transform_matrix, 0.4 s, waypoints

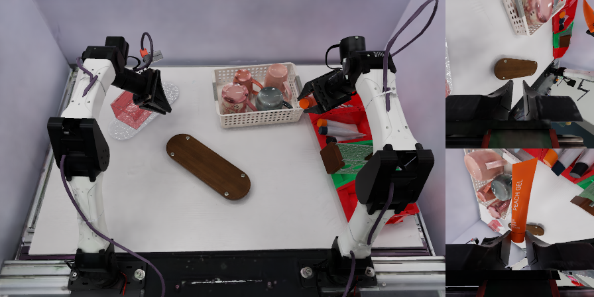R 404 -234 224, 38 23 -89, -79 -43 -45, 29. L 436 163 167, 11 -72 -68, -28 -68 68, 25. Camera -173 2 946, 52 -1 -86, -1 -100 0
right matrix: 0.483 -0.787 0.385 0.404 -0.876 -0.426 0.229 -0.234 -0.016 -0.447 -0.894 0.224; gripper: 0.029
left matrix: 0.953 -0.285 0.108 0.436 -0.121 -0.678 -0.725 0.163 0.279 0.677 -0.681 0.167; gripper: 0.025

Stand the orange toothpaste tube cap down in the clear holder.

right matrix: 0.701 -0.509 0.500 0.401 -0.710 -0.566 0.419 -0.182 0.069 -0.649 -0.758 0.246; gripper: 0.000
left matrix: 0.994 -0.109 0.001 0.394 -0.059 -0.538 -0.841 0.120 0.092 0.836 -0.542 0.212; gripper: 0.026
